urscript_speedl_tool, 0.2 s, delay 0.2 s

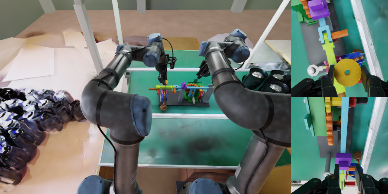R 346 639 726, -43 90 1, -2 0 -100, 26. L 123 674 708, 27 96 -7, -28 1 -96, 43. Camera 914, -1 76 65, 100 1 0

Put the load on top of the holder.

speedl(in_tool([0.000, 0.000, 0.000, 0.00, 0.00, 0.00]), a=5) # right
rq_move(181) # right
speedl(in_tool([-0.001, 0.002, 0.001, 0.00, 0.00, 0.00]), a=5) # left
rq_move(248) # left
